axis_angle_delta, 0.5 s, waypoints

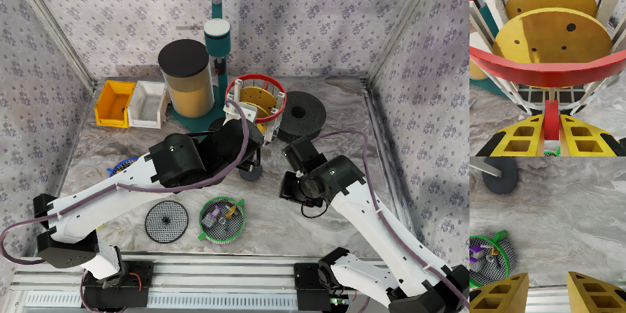R 187 -189 171, 22 13 -97, -21 -96 -18, 30. L 262 -50 333, 74 -28 -61, -37 -93 -2, 9. Camera -84 -49 877, 48 2 -88, 1 -100 -2

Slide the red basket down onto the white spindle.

right position: 0.0 0.0 0.0; rotation: 0.54 0.72 0.43 0.9; gripper: 3.2
left position: 0.1 0.3 0.9; rotation: -0.77 -0.63 0.07 2.5; gripper: 0.0
